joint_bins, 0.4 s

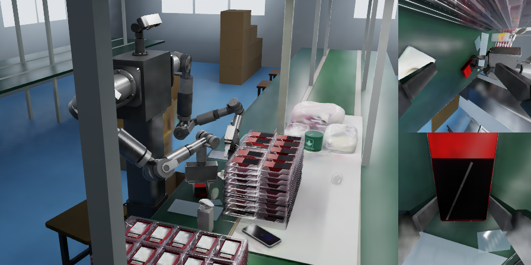R joints 133 -109 -148 -64 32 98 -53, 254 73 18, -4 9 -99, 91 42 0, 59. L joints -85 -87 84 -118 -60 107 -17, 323 278 116, 0 -79 -62, 0 -62 79, 80. Camera 857 -1616 978, -32 88 -34, 94 34 0

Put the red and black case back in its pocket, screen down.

131 130 135 108 131 145 132 54 121 125 120 130 110 136 112 255
